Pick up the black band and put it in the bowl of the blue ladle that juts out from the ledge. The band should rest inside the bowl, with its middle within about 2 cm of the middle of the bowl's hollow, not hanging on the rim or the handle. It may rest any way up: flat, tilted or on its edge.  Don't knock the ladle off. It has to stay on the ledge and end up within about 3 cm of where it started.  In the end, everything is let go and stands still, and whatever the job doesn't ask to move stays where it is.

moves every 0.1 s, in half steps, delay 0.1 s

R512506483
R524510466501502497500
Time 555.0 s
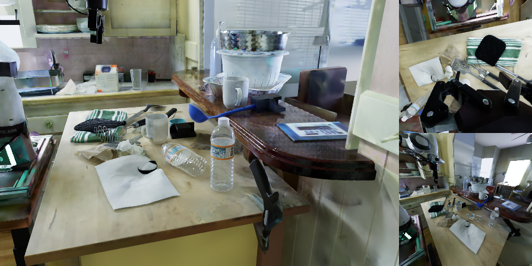C520 R409524538491599488489511599087e305460501

R546524434501504493500
R563536405501504488500
R576552381502506486500
R582562370503508483500
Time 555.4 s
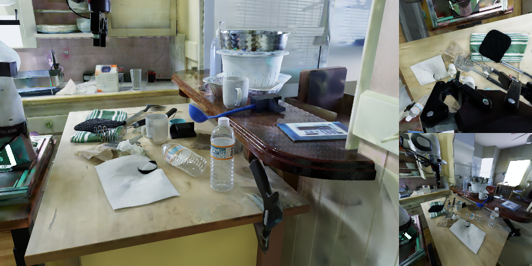C520 R414526532493599489492511599087e305460501

R582572365501510479500
R582578365502510477500
R580584371501512475495
R577588374501512475495
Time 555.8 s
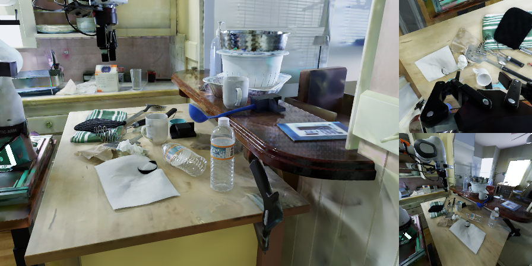C520 R427536513502600491499509600087e306459501

R575594378501512475493
R574600380501512475500
R573606383501512475495
R572612386502512477500
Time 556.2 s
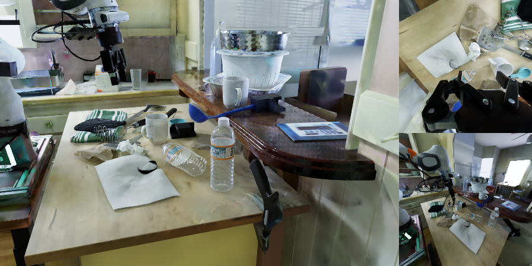C520 R438550495515599493508506600079e311457502

R571618393500510478500
R569624398499510480500
R561622415499508485500
R555618429500506487500
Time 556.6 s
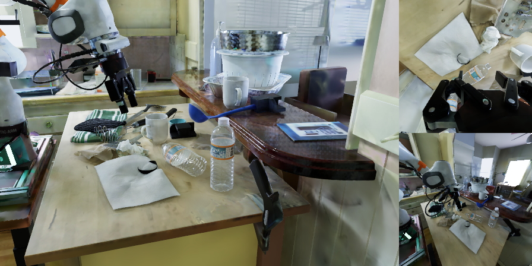C520 R448566479528596494516502599077e326454501

R547602451499504489500
R542590467500502491500
R533566482499502494500
R529548486
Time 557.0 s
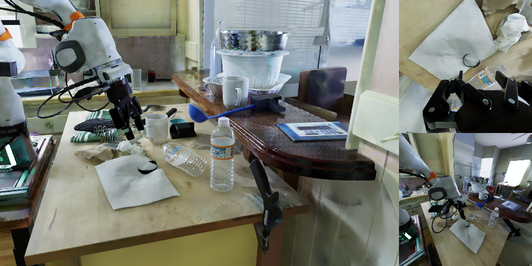C520 R454585471533594494520499598077e347454499

R523524489
R520510490
R517500490
R514496491
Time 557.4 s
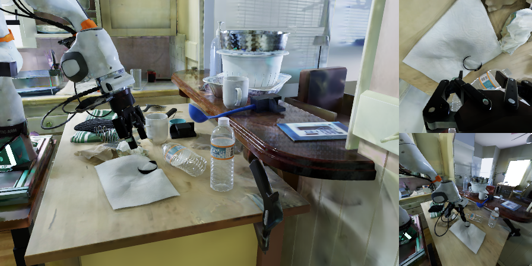C520 R456590470534594493520500598077e355455500

R512494492
R513494494
R511496495
R507498497
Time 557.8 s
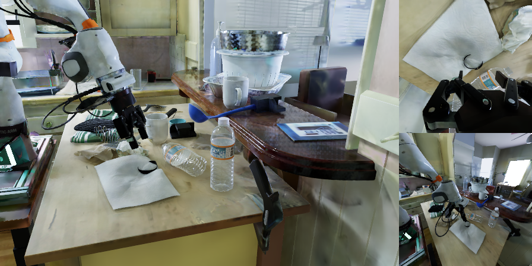C520 R457590469534594493520500598077e355455500

hold
hold
hold
hold
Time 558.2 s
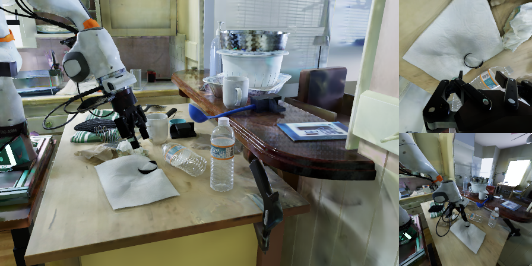C520 R458589469535593493520500598077e356455501

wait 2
R505514497
R512526492
R519550489
R524568486
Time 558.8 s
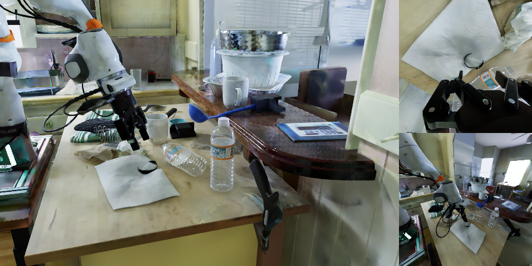C520 R458590469535593494520499598077e357455501

R526576490
R523578489
R519568489
R516556488
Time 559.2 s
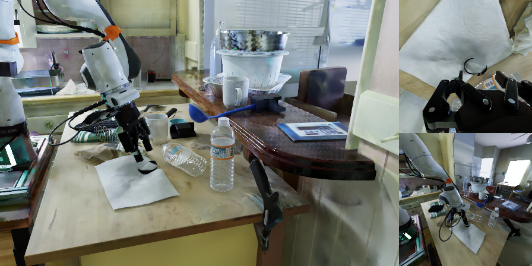C520 R460599468535593493520499598077e369459505

R515538489
R514524491
R512512492
R509504496
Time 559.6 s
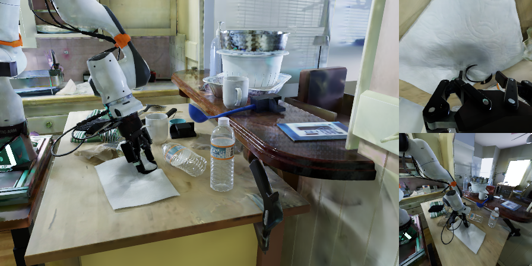C520 R461607467534594493520500598077e377463504

R507500497
R505498497
R505498497
R505498496
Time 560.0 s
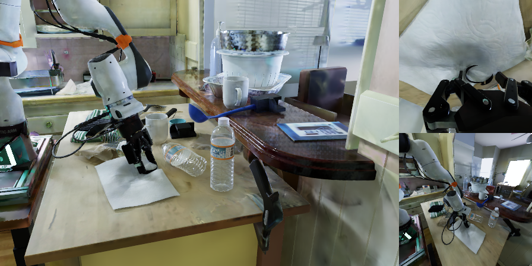C520 R461608467534594493520500598077e378464503

R503498496501500497460
R503498496500500500460
R501500497500500500460
R501500502500500500460
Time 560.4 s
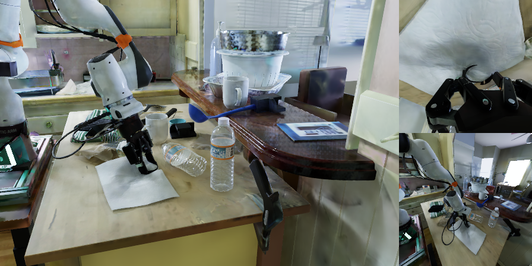C520 R462608466535593493520500598062e378464502

R501500502500500500460
R500500500500500500460
R500500500500500500460
hold
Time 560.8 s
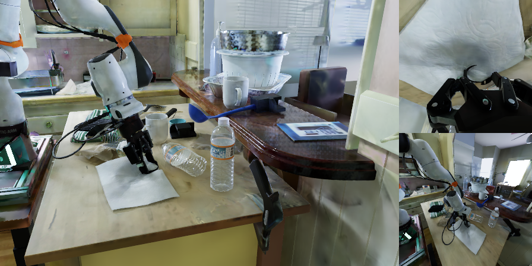C520 R462608467535593493520500598060e378464502

hold
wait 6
R500494500
R500488500
R500474500
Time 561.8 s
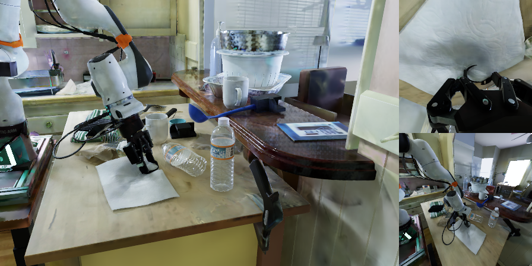C520 R462608467535593493519500598060e378464502

R500462500
R495450504
R491444513
R484448521507502501490
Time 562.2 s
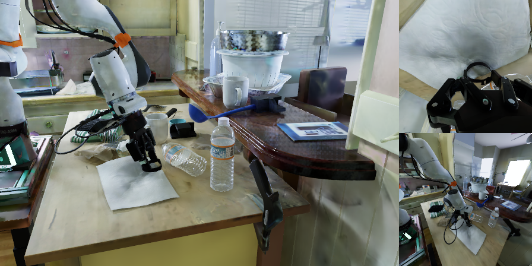C520 R465604464535593490519503598060e377463503

R480456523510502502490
R476468525510502502490
R475476523510502502490
R477486522508502503490
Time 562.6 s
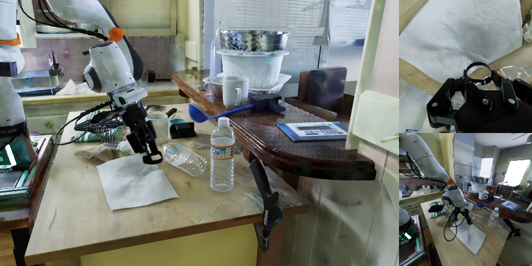C520 R466598464536593490520503598060e372461504

R479490521508502503490
R479494521508500503490
R481496520508500503490
R480494518508500503490
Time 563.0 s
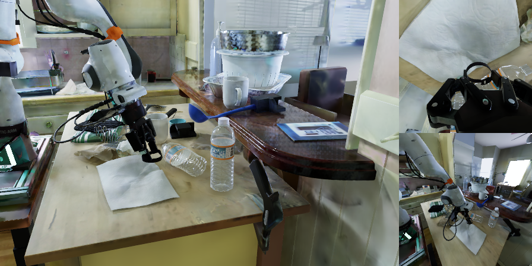C520 R465597464536593490520503598060e371460504

R483494519508500503490
R485494516507500501490
R490494511
R494496505
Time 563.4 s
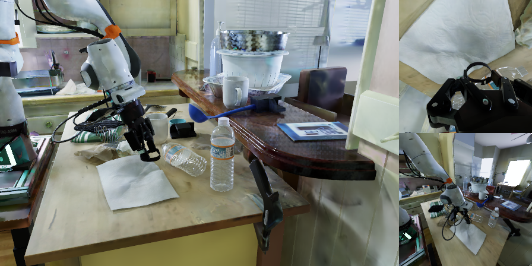C520 R464597466535593492520501598060e369459504

R496498502
hold
hold
R504502498
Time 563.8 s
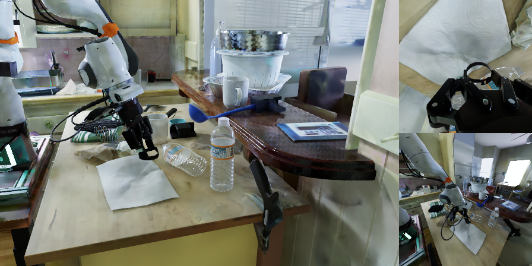C520 R463596467535593493520500598060e368459504

R504502498
R504502498
R504502498
R504502498
R504502498
R504502498
R504484498
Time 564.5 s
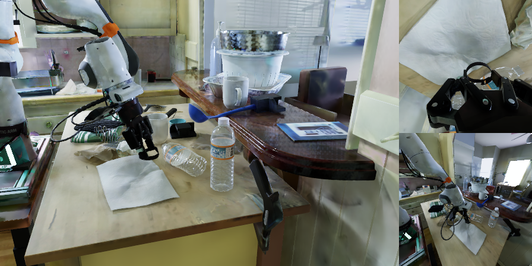C520 R463596467535593493520499598060e367459504

R504468498
R506438499499498503490
R504440503
R499418507503498505490
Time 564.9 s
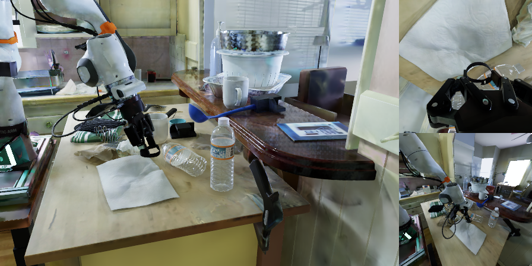C520 R464592466534594492518502598060e365458503

R503396512502490514490
R509372514500484524490
R525356515498478532490
R537352509494472538490
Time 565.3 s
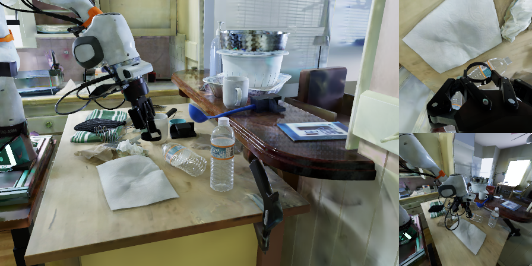C520 R465582467529596495513502599060e356455500

R555362509492468544490
R571378510488464548490
R595402512486462549490
R614424512484462550490
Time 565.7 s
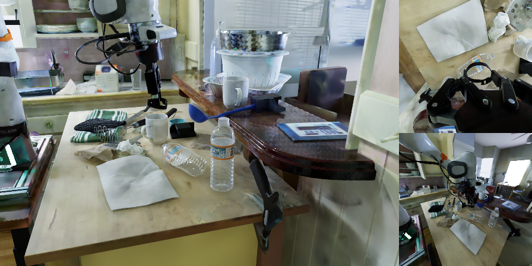C520 R470559471511599500496501600060e353455500

R631456515485466547490
R640478515485468543490
R633502509488476535490
R623512501491484527490
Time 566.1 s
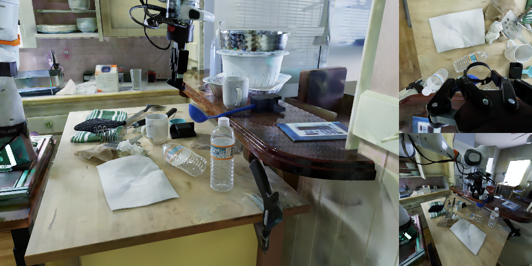C520 R485546478488599494474502597060e376463507

R598516491493492517490
R575514484494498510490
R550508480495500504490
R533502480
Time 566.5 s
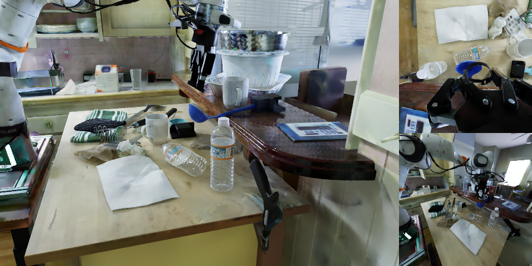C520 R498548480480598490468503595060e394476510

R519498480
R511500481
R507502483
R506504484
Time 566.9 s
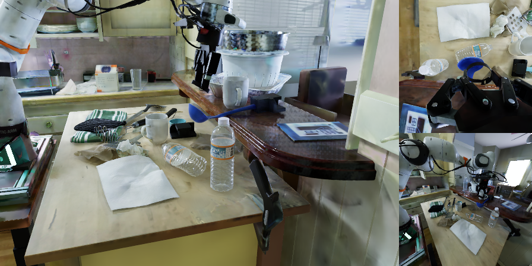C520 R501547480480597490467503594060e397479510

R504506485
R504504489
R502502495
hold
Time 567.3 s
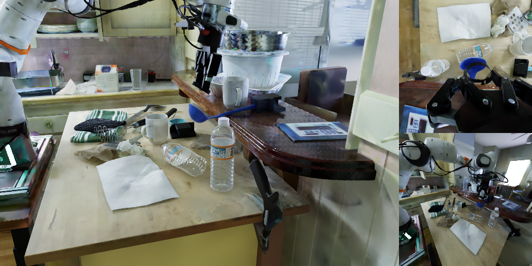C520 R501548478479597490468503595060e398480508

hold
hold
hold
hold
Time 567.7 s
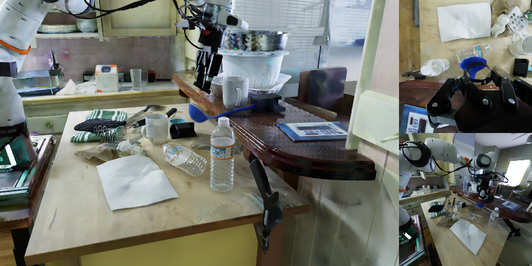C520 R502548478479597490468503595060e399481508

hold
hold
hold
hold
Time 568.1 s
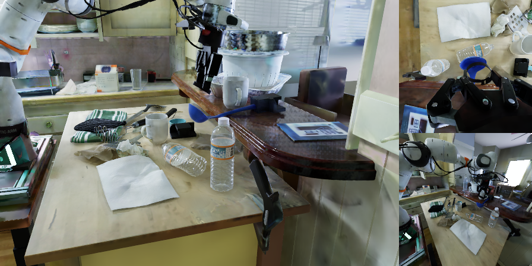C520 R502548478479597490469503595060e399481508

hold
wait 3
R497510499499500503490
R496520497498500505490
R497538493496498511490
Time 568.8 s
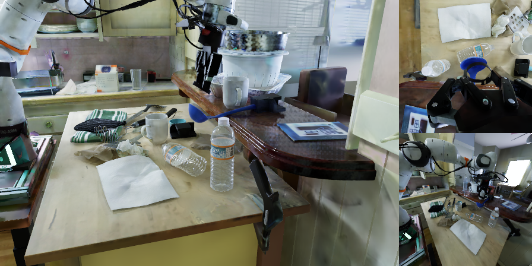C520 R501548478479597489469504595060e399481508

R497554490496496515490
R499560489496494515490
R500558487495494513490
R502548486497494508490
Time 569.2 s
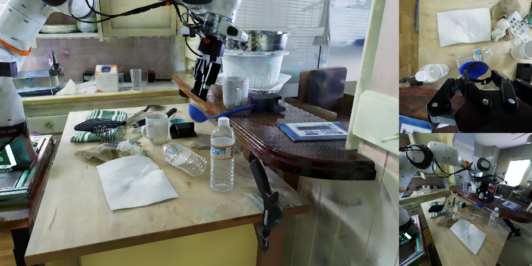C520 R499555478472595487468503595060e401483509

R500536487
R501524488
R501518488
R502514490
